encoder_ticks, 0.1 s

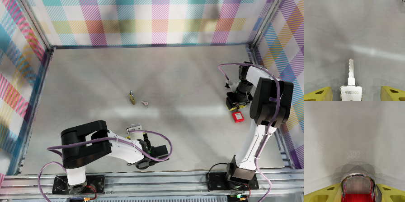R joints -13 116 80 -59 2 -23, 334 -386 21, -11 -1 -99, 18 -98 -1, 29. L joints -76 105 44 -28 -54 -89, 196 84 21, 78 19 -60, 24 -97 0, 42. Camera -174 22 948, 51 -1 -86, -2 -100 0
1905,3371,2954,1373,2070,1789,29,1187,3238,2547,1730,1433,1035,42

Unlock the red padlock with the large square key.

1905,3371,2954,1373,2070,1789,0,1195,3251,2536,1751,1435,1047,41
